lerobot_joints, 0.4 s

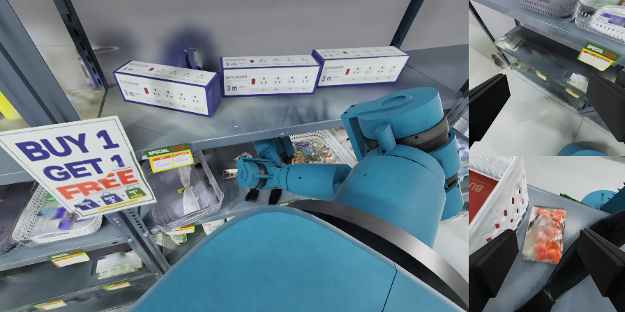R joints 142 -85 128 53 -47 -133 -32, 265 -628 48, -62 10 -78, 17 98 -1, 55. L joints -98 -63 166 -123 36 87 -76, 487 300 117, 78 0 -62, 0 -100 0, 72. Torso joints 414. Base. Head -49 46. Camera 40 -44 772, 46 -52 -72, -75 -66 0
{"right_j1.pos": 141.8, "right_j2.pos": -85.3, "right_j3.pos": 127.9, "right_j4.pos": 53.2, "right_j5.pos": -47.0, "right_j6.pos": -133.1, "right_j7.pos": -32.4, "right_grip.pos": 77, "left_j1.pos": -98.2, "left_j2.pos": -62.6, "left_j3.pos": 165.6, "left_j4.pos": -123.4, "left_j5.pos": 35.6, "left_j6.pos": 86.5, "left_j7.pos": -76.4, "left_grip.pos": 100, "t1.pos": 413.6, "forward.pos": 0.0, "left.pos": 0.0, "turn_left.pos": 0.0, "pan.pos": -49.0, "tilt.pos": 45.7}

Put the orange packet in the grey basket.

{"right_j1.pos": 142.0, "right_j2.pos": -84.6, "right_j3.pos": 129.1, "right_j4.pos": 53.3, "right_j5.pos": -46.8, "right_j6.pos": -133.1, "right_j7.pos": -31.3, "right_grip.pos": 77, "left_j1.pos": -98.2, "left_j2.pos": -62.6, "left_j3.pos": 165.6, "left_j4.pos": -123.4, "left_j5.pos": 35.6, "left_j6.pos": 86.5, "left_j7.pos": -76.4, "left_grip.pos": 100, "t1.pos": 413.6, "forward.pos": 0.0, "left.pos": 0.0, "turn_left.pos": 0.0, "pan.pos": -48.8, "tilt.pos": 45.7}
